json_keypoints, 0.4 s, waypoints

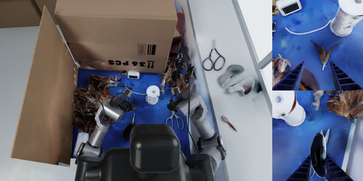R 404 -218 147, 39 9 -92, 22 -98 0, 28. L 444 70 113, 52 -34 -78, -54 -84 0, 57. Camera -19 34 1275, 43 -1 -90, -2 -100 0
{"right": {"points": [357.0, -229.1, 257.1, 398.3, -194.7, 147.2, 408.8, -241.5, 147.0]}, "left": {"points": [381.7, 110.8, 207.2, 423.1, 38.0, 113.2, 464.8, 102.4, 112.9]}}

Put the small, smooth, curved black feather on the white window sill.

{"right": {"points": [371.5, -346.4, 345.9, 420.6, -337.1, 236.3, 420.3, -357.1, 236.3]}, "left": {"points": [390.0, 85.9, 141.6, 421.4, 13.9, 43.3, 467.5, 73.8, 43.2]}}
